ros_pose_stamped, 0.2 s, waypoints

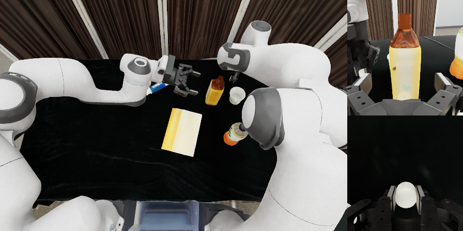R 693 -293 29, 0 0 -100, 96 -29 0, 26. L 576 -100 135, -9 -96 -25, -100 9 0, 85. Camera 140 -30 850, 36 3 -93, 8 -100 0
right_pose: {position: {x: 0.6930, y: -0.2931, z: 0.0287}, orientation: {x: -0.804, y: -0.594, z: 0.000, w: 0.002}}
right_gripper: {position: 0.0261}
left_pose: {position: {x: 0.5758, y: -0.0999, z: 0.1348}, orientation: {x: 0.533, y: -0.586, z: 0.412, w: 0.450}}
left_gripper: {position: 0.0848}

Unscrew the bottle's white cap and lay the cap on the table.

right_pose: {position: {x: 0.6951, y: -0.2905, z: 0.0297}, orientation: {x: -0.805, y: -0.593, z: -0.001, w: 0.002}}
right_gripper: {position: 0.0522}
left_pose: {position: {x: 0.5744, y: -0.1001, z: 0.1316}, orientation: {x: 0.534, y: -0.586, z: 0.410, w: 0.451}}
left_gripper: {position: 0.0850}
